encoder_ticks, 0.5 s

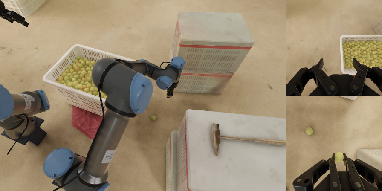R joints -104 -135 -84 -52 93 -121, 702 -345 116, -1 5 -100, 87 49 2, 27. L joints -45 -54 -111 -85 71 41, 347 360 577, 46 10 -88, 22 -98 0, 88. Camera 42 -585 1073, 48 32 -82, 56 -83 0
865,512,1093,1458,3107,673,27,1535,1439,789,1077,2853,2518,88

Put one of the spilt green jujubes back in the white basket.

1011,746,1129,1248,3136,840,14,1535,1439,789,1077,2853,2518,88
